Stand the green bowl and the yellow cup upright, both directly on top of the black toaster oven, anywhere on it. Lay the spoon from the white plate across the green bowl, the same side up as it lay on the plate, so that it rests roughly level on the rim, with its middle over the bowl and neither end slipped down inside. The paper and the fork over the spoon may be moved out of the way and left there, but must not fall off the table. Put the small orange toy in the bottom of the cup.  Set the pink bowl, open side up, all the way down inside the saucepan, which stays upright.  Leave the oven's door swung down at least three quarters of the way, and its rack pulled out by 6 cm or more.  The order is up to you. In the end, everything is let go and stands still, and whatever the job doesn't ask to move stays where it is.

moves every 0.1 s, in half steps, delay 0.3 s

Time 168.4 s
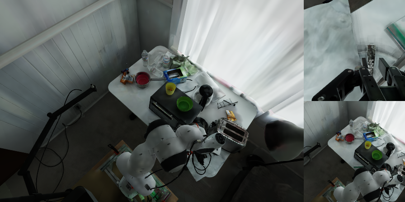C563 R585815300485599495469500595027e513666284

R498516502502500500486
R496516503500498500495
R495516505
R495516505
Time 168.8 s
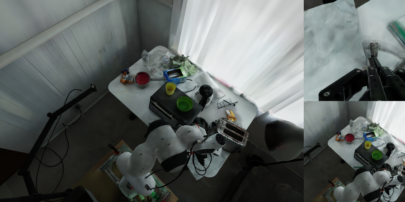C563 R586815299486599495469500595002e513666284

R495516505
R495516505
R495516505
R495516505
R495516505
R495516505
R495516505
R495516505
R495516505
R495516505
R495516505
R495516505
R495516505
R495516505
R495516505
R495516505
R495516505
R495516505
R493496504
R493478504
R478472501503498493514
R467468497504498489513
R456466493505500487511
R457468490504500489500
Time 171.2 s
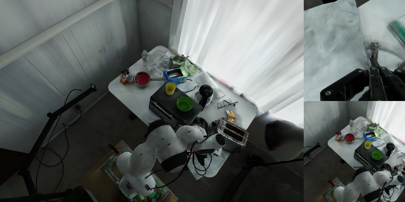C563 R586815300487599496469500595001e513666284

R457470490504502489513
R461472490504502489513
R461474490504502489511
R461476490504502489500
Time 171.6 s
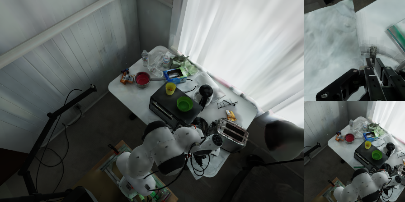C563 R584813299491599497468500595013e510664282

R462476492504502491500
R464478493504502491500
R466478495504502491500
R473480495503502493500
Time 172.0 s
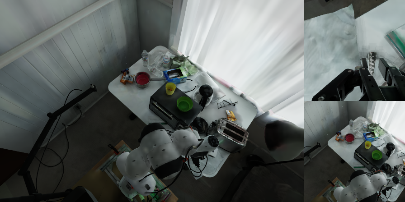C563 R581812298495600498468500595027e506662278

R477482497
R481484498
R485484499
R485486499
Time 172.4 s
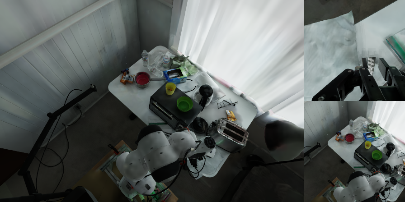C563 R578811297498600499468500595027e504660276

R486486501
R490490500
R494494499
hold
